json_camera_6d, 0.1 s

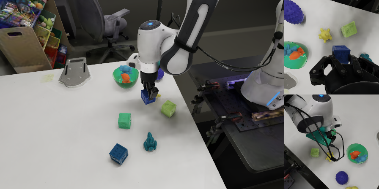R 31 1 816, 2 67 74, 40 68 -62, 48. Camera 726, 0 -67 -74
{"arm": {"position": [0.031, 0.001, 0.816], "rotation": [0.918, -0.304, 0.254, 0.396, 0.678, -0.620], "gripper": 0.048}}

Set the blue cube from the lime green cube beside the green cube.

{"arm": {"position": [-0.018, 0.012, 0.851], "rotation": [0.910, -0.340, 0.239, 0.412, 0.666, -0.622], "gripper": 0.009}}
